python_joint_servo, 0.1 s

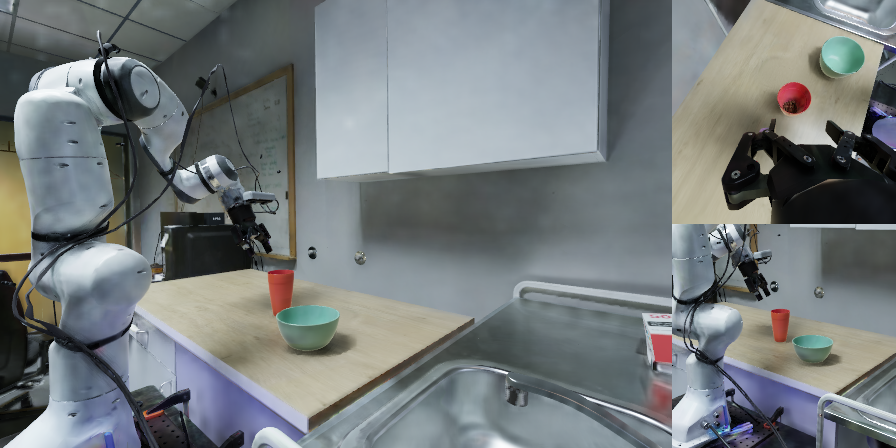R joints 14 -8 18 -124 -29 108 -67, 465 158 342, 17 -47 -86, -94 -35 1, 88. Camera -124 -693 472, 74 67 -4, 67 -74 -1
arm.servo_j([0.238, -0.142, 0.322, -2.171, -0.512, 1.886, -1.176])
arm.gripper.move(0.088)

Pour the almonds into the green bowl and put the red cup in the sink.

arm.servo_j([0.237, -0.135, 0.322, -2.175, -0.515, 1.894, -1.168])
